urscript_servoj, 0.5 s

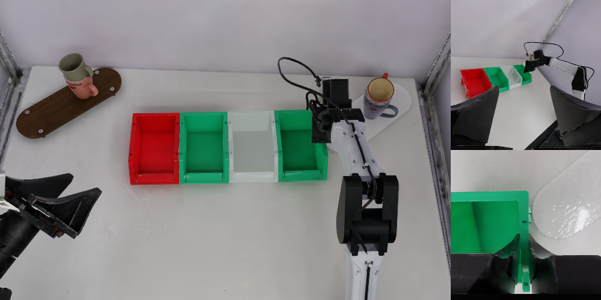R joints 3 132 108 -34 -1 0, 547 -271 57, 55 5 -83, 7 -100 -1, 10. L joints -5 31 55 -16 26 -31, 204 203 413, 85 -51 14, -51 -72 47, 83. Camera -179 -64 1196, 51 2 -86, 5 -100 0
servoj([0.0593, 2.2953, 1.8893, -0.6007, -0.0114, 0.0006]) # right
rq_move(224) # right
servoj([-0.0874, 0.5370, 0.9512, -0.2767, 0.4600, -0.5461]) # left
rq_move(0) # left

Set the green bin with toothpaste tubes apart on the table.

servoj([0.0631, 2.2870, 2.1424, -0.8620, -0.0008, -0.0019]) # right
rq_move(255) # right
